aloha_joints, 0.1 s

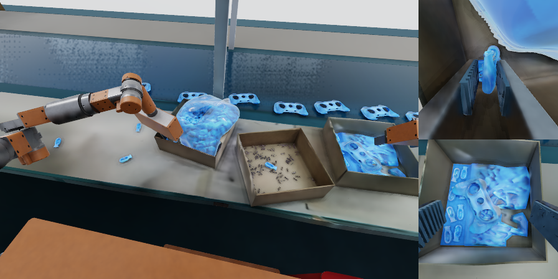R joints 158 -40 -121 -98 60 103 22, 550 -461 156, 54 1 -84, 7 -100 4, 88. L joints -142 -61 158 -110 -47 92 -48, 520 258 50, 25 -10 -96, -37 -93 0, 18. Torso joints 33. Base. Head 11 49. Camera 59 14 605, 65 13 -75, 20 -98 0
[-2.472, -1.073, 2.754, -1.927, -0.822, 1.607, -0.846, 0.20, 2.751, -0.693, -2.120, -1.711, 1.044, 1.801, 0.388, 1.00, 0.033, 0.000, 0.000, 0.000, 0.200, 0.848]

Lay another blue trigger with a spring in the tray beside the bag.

[-2.472, -1.073, 2.754, -1.927, -0.822, 1.607, -0.846, 0.17, 2.751, -0.693, -2.120, -1.711, 1.044, 1.801, 0.388, 1.00, 0.033, 0.000, 0.000, 0.000, 0.198, 0.845]
